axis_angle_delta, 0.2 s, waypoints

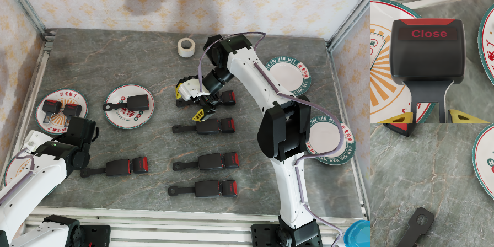R 367 -19 126, -36 65 -68, 82 56 11, 80. L 232 378 88, 29 67 -68, 94 -32 8, 21. Camera 3 8 839, 40 -2 -92, -1 -100 2

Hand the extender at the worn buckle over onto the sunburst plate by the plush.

right rotation: -0.77 0.17 -0.61 0.1; gripper: 8.0
left position: 0.2 2.7 -1.1; rotation: 0.34 0.16 0.93 9.5; gripper: 0.0
